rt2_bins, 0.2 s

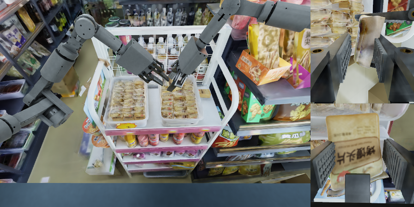R 511 -65 223, -1 45 -90, -100 -4 -1, 50. L 513 -35 244, 4 -70 -71, 3 -71 70, 24. Base. Head 0 52. Camera 56 -6 666, 62 0 -79, 0 -100 0

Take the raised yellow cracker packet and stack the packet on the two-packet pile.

0 127 128 127 128 128 128 102 128 128 129 128 128 128 175 128 128 128 128 128
